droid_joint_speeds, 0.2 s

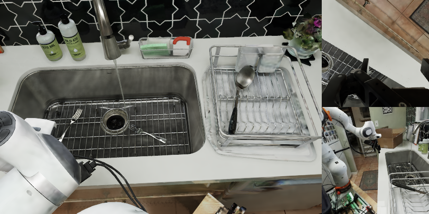R joints -1 -18 5 -141 3 134 10, 482 41 110, 16 2 -99, 15 99 5, 80. Camera 129 -10 764, 36 -40 -84, -75 -66 -1

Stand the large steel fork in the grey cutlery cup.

[-0.07, 0.27, -0.01, 0.25, -0.08, 0.02, 0.19, 0.09]
